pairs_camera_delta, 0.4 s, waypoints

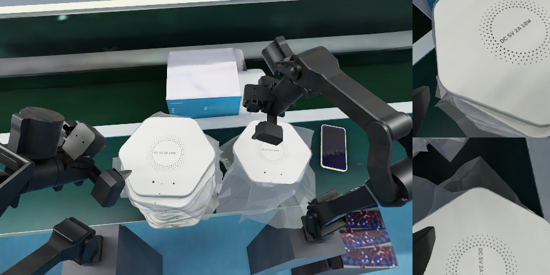R 135 -40 715, -34 43 84, 13 -86 50, 86. L -200 50 569, 45 -5 89, 75 57 -34, 86. Camera 764, 0 -50 -86

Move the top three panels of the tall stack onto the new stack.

R: position x=-88 y=+11 z=-73 rotation rx=+3.1 ry=-12.3 rz=+8.5 grip=+1 | L: position x=+0 y=+0 z=+0 rotation rx=-0.1 ry=+0.0 rz=+0.0
